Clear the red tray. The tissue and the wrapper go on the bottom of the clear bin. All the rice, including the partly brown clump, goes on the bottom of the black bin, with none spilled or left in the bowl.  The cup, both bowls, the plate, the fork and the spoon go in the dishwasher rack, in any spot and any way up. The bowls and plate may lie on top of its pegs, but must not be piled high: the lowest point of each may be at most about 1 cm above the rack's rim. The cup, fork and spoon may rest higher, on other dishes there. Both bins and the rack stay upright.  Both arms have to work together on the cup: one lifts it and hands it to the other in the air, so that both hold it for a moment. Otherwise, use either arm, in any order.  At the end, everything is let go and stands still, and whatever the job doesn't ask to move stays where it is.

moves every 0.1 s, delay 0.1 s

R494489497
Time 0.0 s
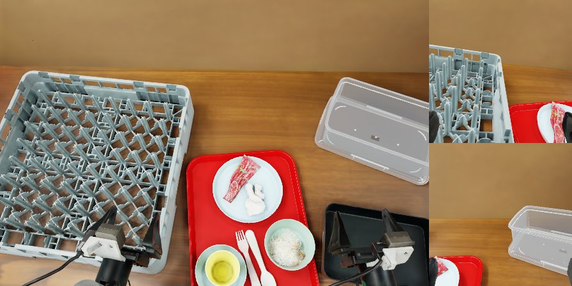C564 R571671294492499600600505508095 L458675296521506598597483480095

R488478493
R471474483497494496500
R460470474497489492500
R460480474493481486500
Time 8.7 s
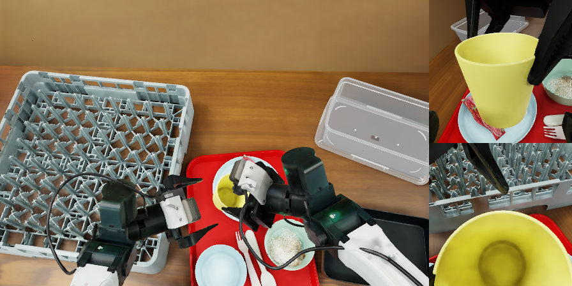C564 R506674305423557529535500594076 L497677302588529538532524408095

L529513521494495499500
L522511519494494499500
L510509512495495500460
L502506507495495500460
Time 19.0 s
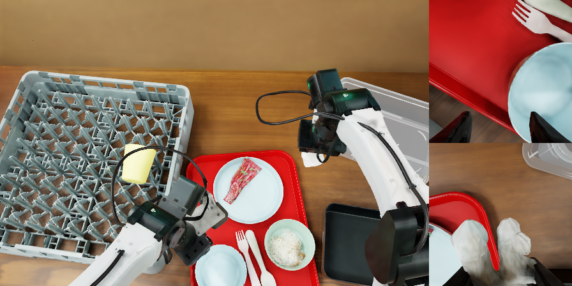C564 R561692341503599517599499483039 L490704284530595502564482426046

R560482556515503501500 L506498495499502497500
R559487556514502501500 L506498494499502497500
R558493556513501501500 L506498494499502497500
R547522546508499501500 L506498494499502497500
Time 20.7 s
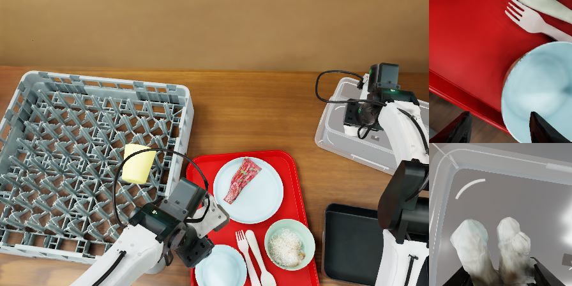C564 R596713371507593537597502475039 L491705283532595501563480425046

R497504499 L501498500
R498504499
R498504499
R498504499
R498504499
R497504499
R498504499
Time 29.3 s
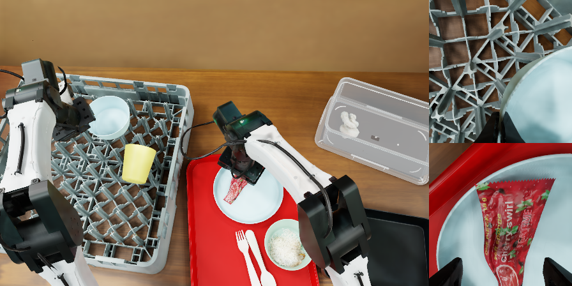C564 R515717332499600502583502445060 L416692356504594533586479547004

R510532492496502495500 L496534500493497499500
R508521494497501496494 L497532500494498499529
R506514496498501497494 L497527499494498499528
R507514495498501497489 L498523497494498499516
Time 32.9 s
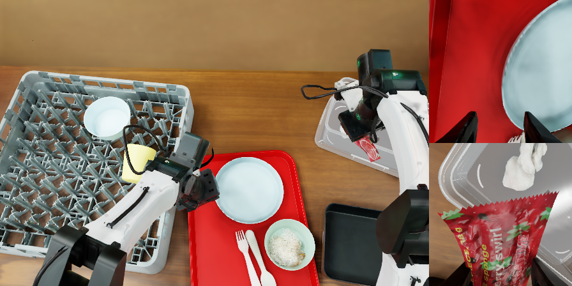C564 R589688349517597517589478539042 L494709313531594512589467532037

R571484528503440488500 L500504498
R567500529502449490500 L500504498
R563516529501457492500 L500504498
R543546524499469496500 L500504498
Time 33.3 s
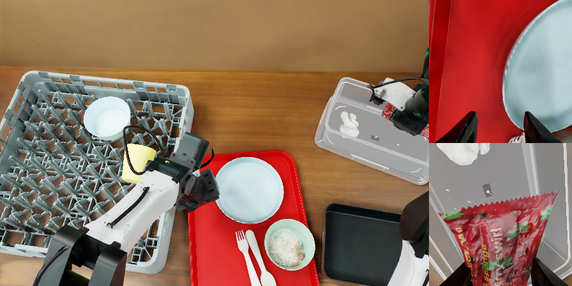C564 R616686356517595526558469575042 L494709313531594512589467532037

R525567518497479499500 L500504498
R505568510496486502500 L500503498
R494566504495490504500 L501502499
R491551502496493504500
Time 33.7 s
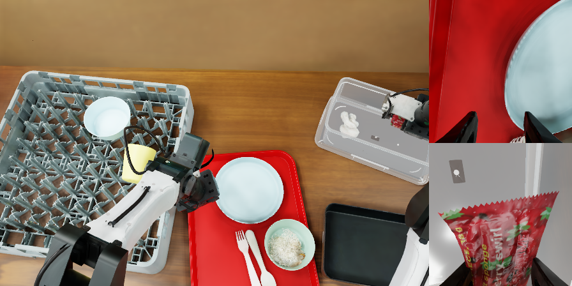C564 R628706361515595527543469585042 L494709313531594511589467532037

R491539502498495503500
R492523501499496503500
R492513500499497503500
R492507500500497503500
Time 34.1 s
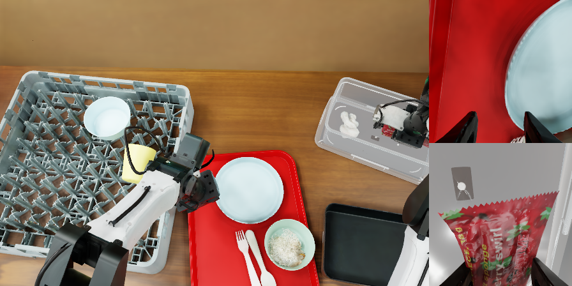C564 R628717362514596526541471586042 L494710313531595511589467532037

R492505501500497502500
R492505500500497502500
R493504501500497502500
R493503500500497502500
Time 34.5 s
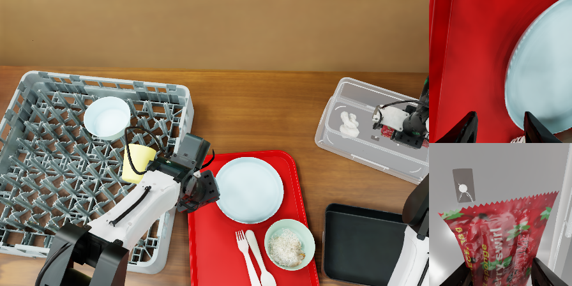C564 R627717362513596526541471586042 L494710313531595511589468532037

R493503501500497502500
R493503501500497502500
R493503501500497502500
R493503501500497502500
R493503501500497502500
R494503501500497502500
R494503500
R496502500
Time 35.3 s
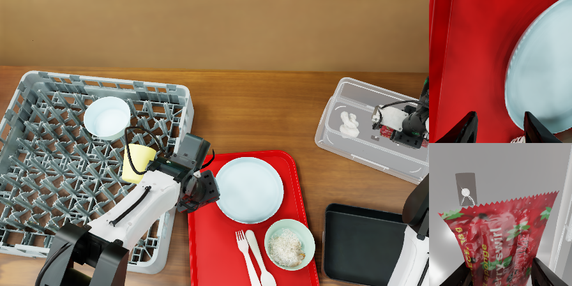C564 R627718362512596526540471587042 L494710313531595511589468532037

R497502500
R497501501
R498501501
R498501501
R498501500
R498501500
R498501500
R498501501
R498500501
hold
R498500501500500500490 L504511503501500502500
L508522506502499503500
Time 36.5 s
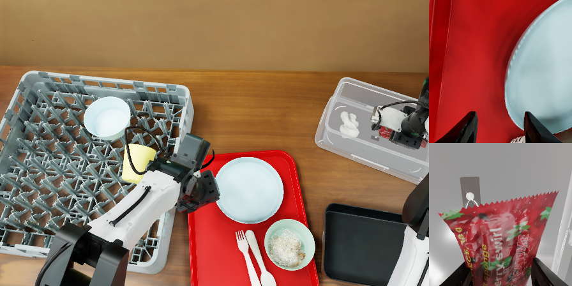C564 R626718362511596526540472587042 L494710313531595511589468532037

R498498502500500499514 L508531506501499503500
R497496504500500499514 L504535502499498504500
R498496504500500499510 L499534496497498504500
R500496504 L498530493496498504500
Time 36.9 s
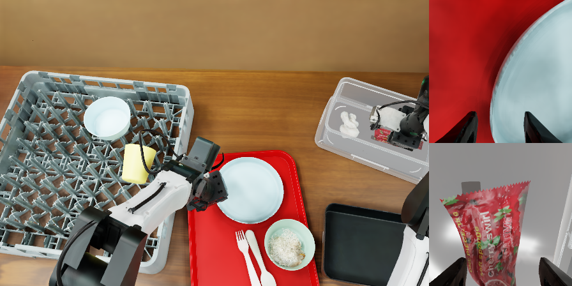C564 R625718362511596526539472588054 L499717316531594513589466531037

R502467503504501498500 L496519493497499504463
R502438502507501497500 L495511495499499503463
R502410500511501497500 L495508496499499503486
R504383502516501496500 L495507496
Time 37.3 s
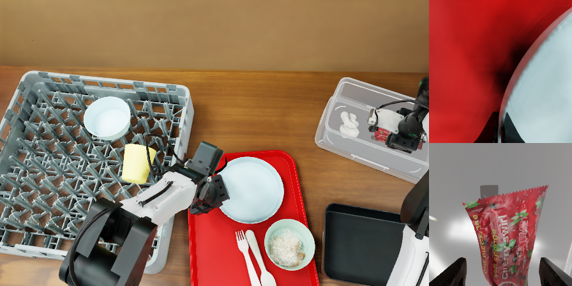C564 R623717360509597522539477589054 L500723315530595511589468532003

R485383494514500502500 L495507496
R465398483509498508500 L495507496
R446441466500498516500 L497481500502500501497
R433473456494498521500 L498456504504500500497
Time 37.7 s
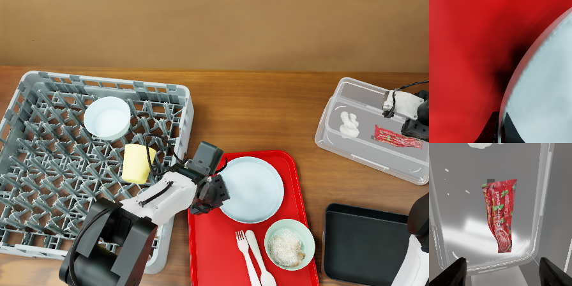C564 R617689354504596526539474589054 L500723315530595511589468532003

R427490446489498524500 L498428504505499500497
R428494444488499524500 L501406510509499498497
R430493449492500524494 L503392515512495496497
R431491451495500524494 L500391511512490495497
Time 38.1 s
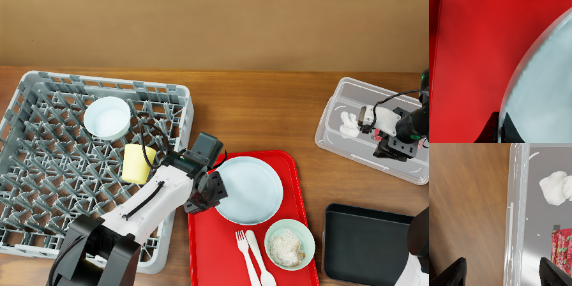C564 R594690337480597511538497592054 L498706311525597506590474534003

R430491450496501524494 L477404503511479496497
R430491451496501523500 L456416497510470496497
R429493449496501520500 L434444486507463498497
R430494450497502517500 L421467481505459499497
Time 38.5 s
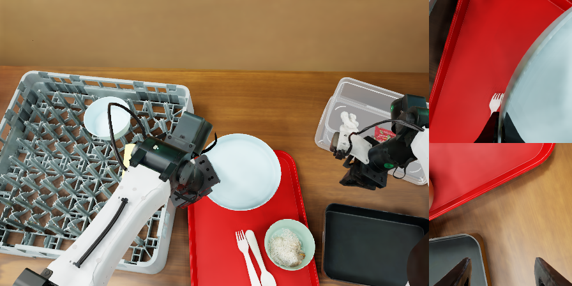C564 R571693320458591502534514593047 L490680310525596515582471549003

R436504452498503512500 L415486472503459500497
R442513455499505508500 L415496468501459500497
R462521467497506505500 L417496469502460500497
R480524478496506503500 L419494469503461501497
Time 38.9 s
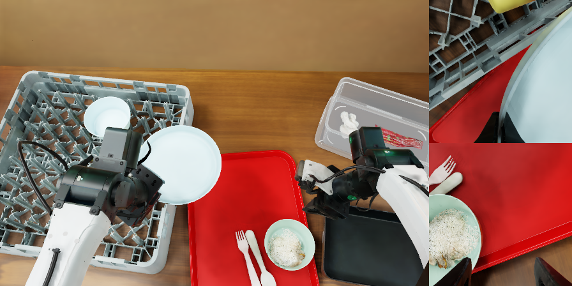C564 R550699306449586501530517594047 L463675303516595527552469580003

R494513491497506502500 L423494470503464500497
R497502495498504502500 L426495471502468499497
R497496500500503502500 L426498474501474499497
R497495501 L426500476501481499497
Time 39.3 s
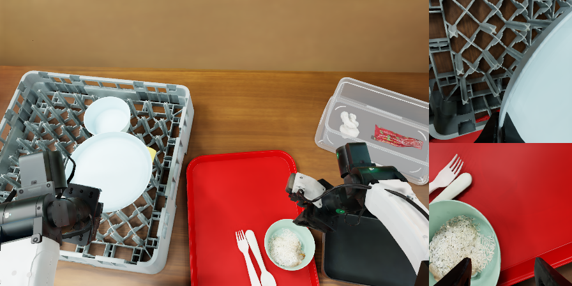C564 R547705302448586500534520592047 L435674295503595532513468594003

R498495500 L434521480501492500497
R498495500 L441539485
R498495500 L465550493502506500497
R498494500 L486553496500508498497
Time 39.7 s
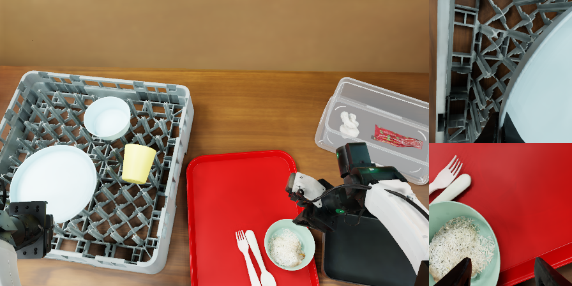C564 R547705302448586500534521592047 L410683290496595531495468595003

R498494500 L500541501501507498497
R498494500 L502532501502504498497
R498494500 L502517500502502499497
R498494500 L502507499
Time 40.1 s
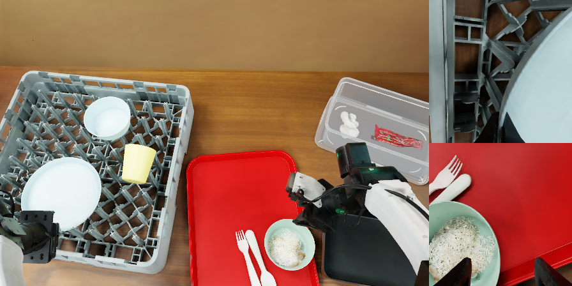C564 R547705302448586500534521592047 L408697290499595531500469595003

R498495500
R499495501 L500498501503501500497
R499497500
R500498501
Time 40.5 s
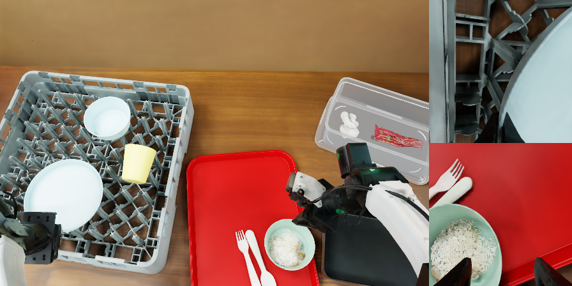C564 R546704302447585501535521591047 L409699290500595530500470595003

R500498501
R500497501
R500498501
R500497501 L500498499
R500498501 L500498500
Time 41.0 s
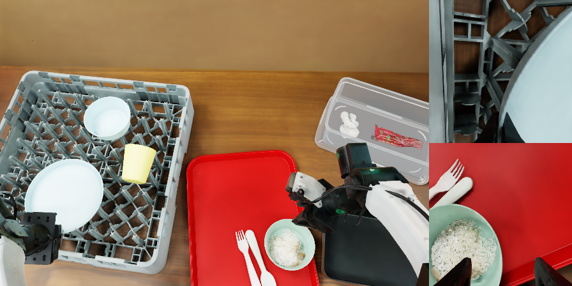C564 R546704302447585501535521591047 L409700290501595531500469595003

R500498501 L500497500
R500498501 L499497500
R500498501 L499497500
R500497501 L499497500
R500498501 L499497500
L499497500
L499497500
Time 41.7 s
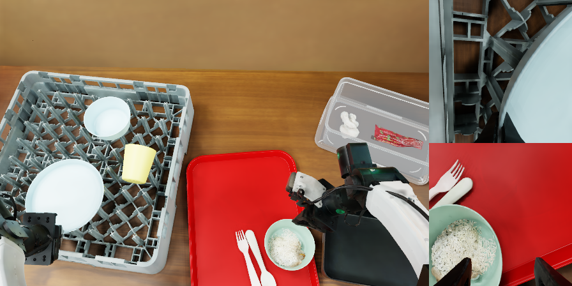C564 R546704302447585501535521591047 L409700290501595532500468595003

L499498500
hold
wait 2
R499511498500500499500 L501504502
R499523495 L501508503499500501497
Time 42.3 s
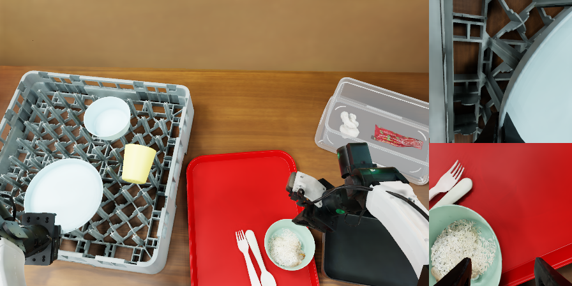C564 R546704302447585502535520592047 L409699290500595533501467595003

R499532490497500498500 L502507502498500501523
R499535488496500497500 L502506500498500500523
R499534489496500497500 L502505500498500500516
R501532489495500497500 L503505499
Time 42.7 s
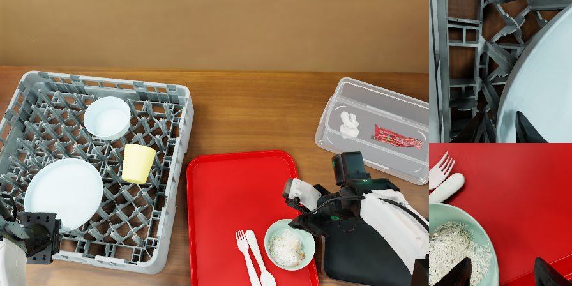C564 R545710301447585504535517592047 L408700291499594534501466594024

R502522492495501497460 L501482494499500501500
R503515494496501497460 L499458489502499502500
R503510497497500497477 L512444490502501505500
R503509497497500497495 L522441494503503508500
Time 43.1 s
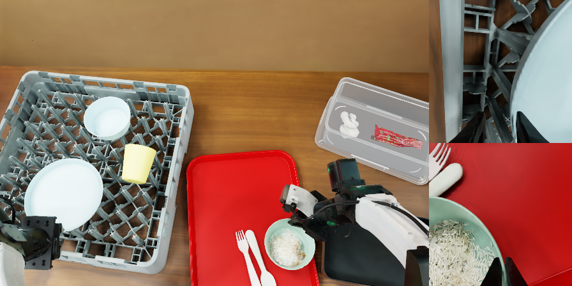C564 R545716299447585503535519592006 L411694287501595532500468595025

R503509497497500497500 L550470492500510507500
R503509497497500497500 L568495492498514506500
R504486502500500498496 L577510490496520506500
R506463506503500498496 L576516488494522507500
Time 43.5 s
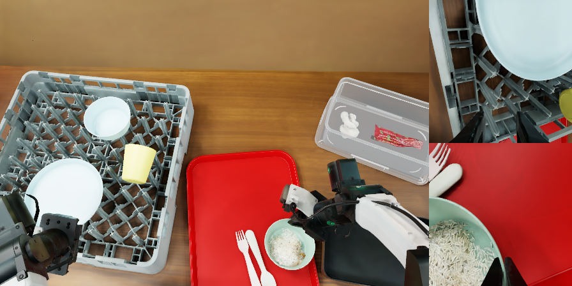C564 R545716299447585503535519591005 L430683285500592538521463590025

R522443509505503498496 L572512493496523509500
R537430517510505499496 L571510496498523510500
R560448514509512499497 L572507499498522511500
R574469511507515498497 L573505503499522513500
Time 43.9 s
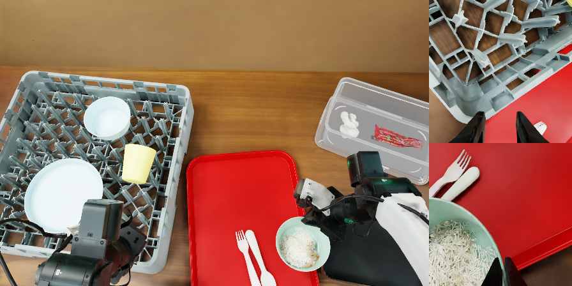C564 R552700297448586505541520589005 L460685282510593536557465574025

R583491505503518496497 L573505503500521514500
R586502503501519494497 L576502505503522513500
R589499504503520486497 L577501504504522512505
R591494505504522480497 L578500504504522511505
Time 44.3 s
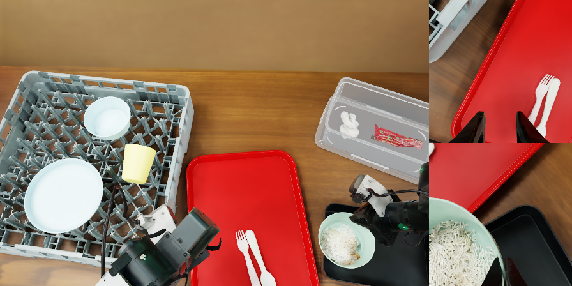C564 R576696297453586518561517577005 L484689279510595529581475553025

R593492504503521471497 L578506503504517508500
R596491502501521465497 L578513502504512506500
R592497494496516458497 L560534500503505505500
R589504488490512454497 L543552500502500504500
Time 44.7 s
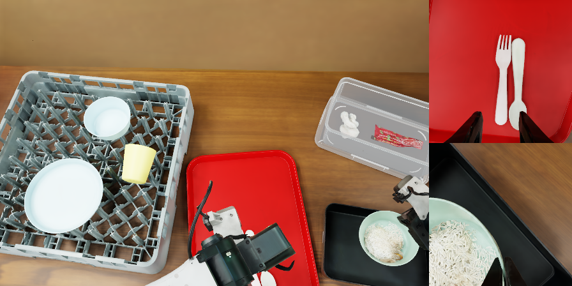C564 R606696297485594530580494559005 L514694277511596527594481529029

R565506488488509451497 L517553499501497505500
R542509486486507450497 L499550497501497507500
R511497486485507450497 L491532497501497507500
R497483488487508449497 L492518498502498506500
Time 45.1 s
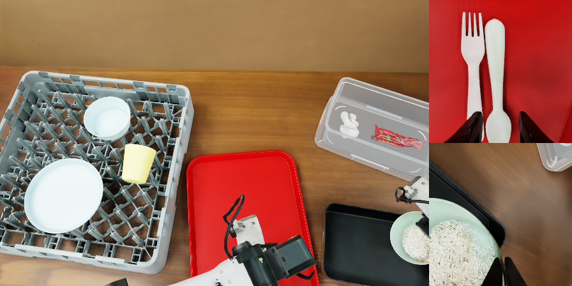C564 R622699298532592525572460557005 L523708276512596527594481529029

R492478489488510448497 L495510500502498505500
R493479489489511446497 L495509500502499505500
R495479492493512449497 L495508500502499505500
R496478494496511452497 L495508500502499505500
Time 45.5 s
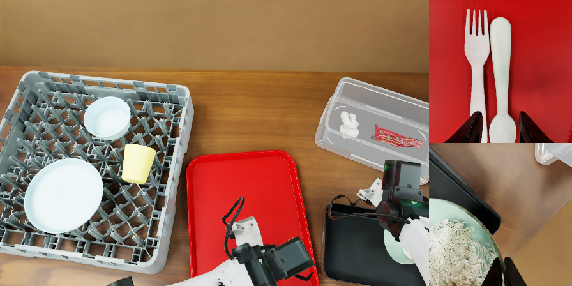C564 R612697299568572515548441565005 L523709276511596527594481530029

R496477497500509455497 L495508500502499505500
R493476504503506456497 L495508500502499505500
R492476511508504460497 L495508500502499505500
R490478517514501465497 L496508500502499504500
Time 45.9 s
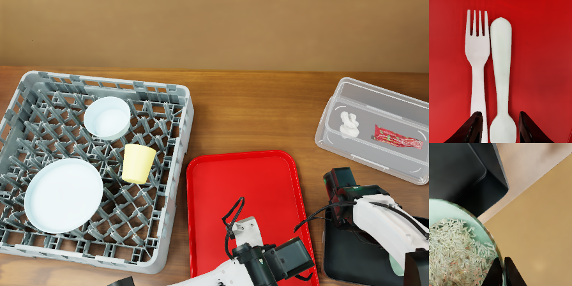C564 R607698294591542500528442576005 L522710276510596527594482530029

R494481521519498476497 L496506500501499503500
R497487523522496486497 L497503500
R499487520517496491497
R499489516509496493497
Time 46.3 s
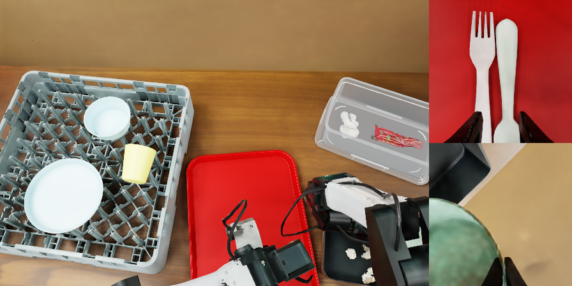C564 R605695295597523499517432571005 L522711276508596528594484530029

R499492515505495494497
R499493514503495494497
R499493514501495494497
R499493513501495495497
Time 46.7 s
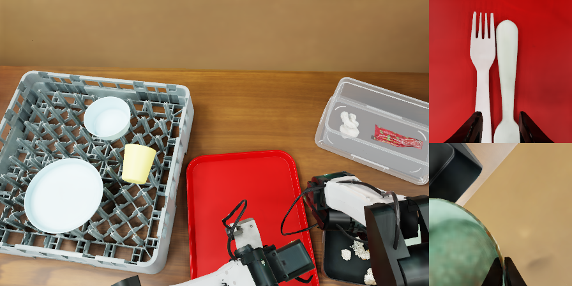C564 R605694295598521500516428568005 L522711276507596529594484530029

R499494513500495495497
R499494513500495495497
R499494513500495495497
R499493513500495495497
R499493512500495495497
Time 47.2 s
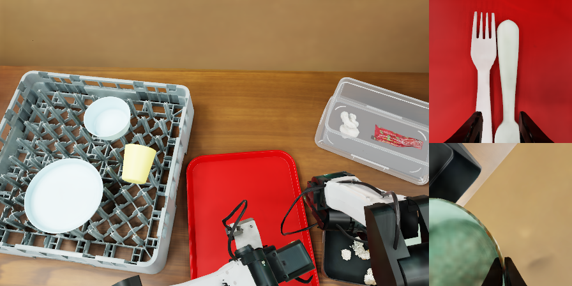C564 R605694295598521500516427567005 L521711276507596529594484530029

R499493512500495495497
R499493512500495495497
R499493512500495495497
R499493512500495495497
R499494511500496495497
R500496509500497496497
R500498505499498498497
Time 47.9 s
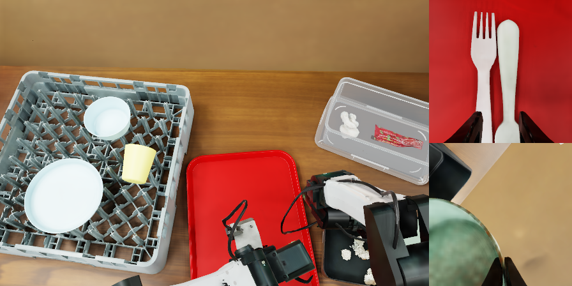C564 R605693297598518503512426567005 L521712276507596529594484530029

R500499502
hold
hold
hold
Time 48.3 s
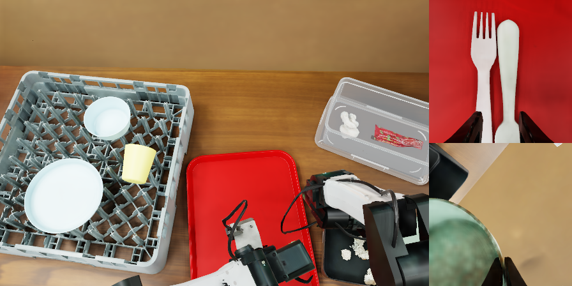C564 R605693298598517504510427567005 L521712276507596529594484530029

L498511499499502504500
L496522498497504508500
L493530496496504510500
L492530496496503510500
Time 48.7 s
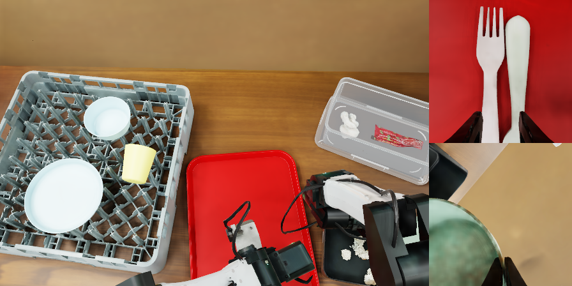C564 R605693298598517504510427568005 L520716275501596526595491530029

L492526496496503509500
L492525496496502508500
L496515499498502505500
L497512499498501504500
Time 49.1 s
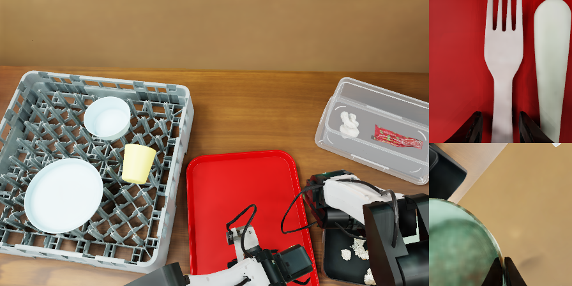C564 R605692298598517504510427568005 L517723274493597524596500529029

L497512499498501503470
L497513498497501503470
L493513496496501504486
L494512496496501504486
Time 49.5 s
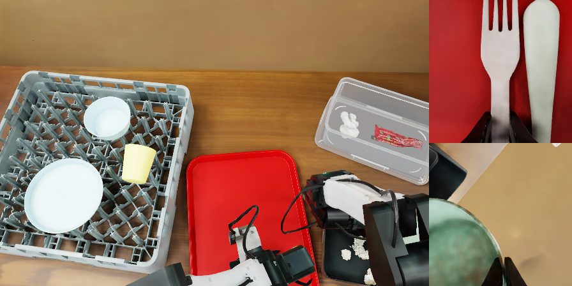C564 R605692298598517504510427568005 L519723275494597525596499528015

L494512496496501504486
L499492499498501501490
L503472501499501499490
L504450501
L513428506502501492490
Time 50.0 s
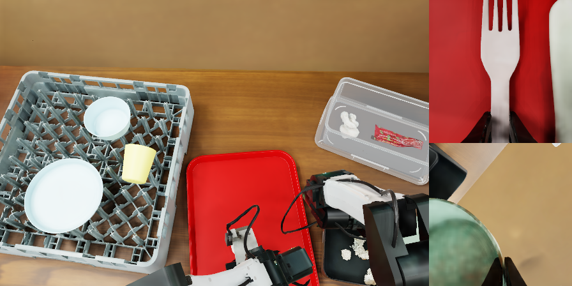C564 R605692298598517504510427568005 L514722273486597522596508528015

L513410512504496488490
L506406514504492488490
L486417518504484489490
L469428523504478489490
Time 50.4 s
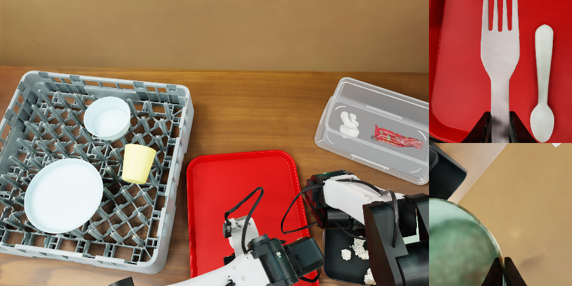C564 R605692298598517504510427568005 L512698274486597522595507531015

R493488498501502501497 L447454525503470492490
R486475496503503503497 L437474525503466493490
R462477496508503512497 L430488525503463495490
R442484494512504520497 L426495522502463496490
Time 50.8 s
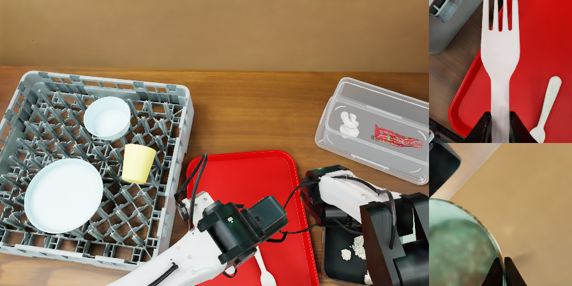C564 R602687299598517505508431572005 L494685283483597519580503560015

R430492493512505535497 L428495524503464496490
R430500491511507546497 L429494525504465496490
R434503488507507552497 L430494531504466496490
R435504487501504552497 L430495535504467497490
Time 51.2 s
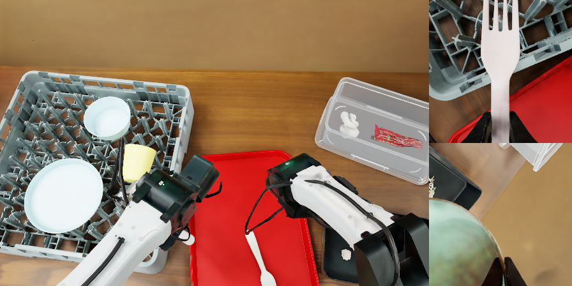C564 R580684302588546512531425559005 L468685292477597510548502588015

R434505487500501552497 L430495534504469497490
R432504488500500553497 L431494535505472497490
R433506485500500553497 L430492533505479498490
R433507482499500552497 L430492533505485498490
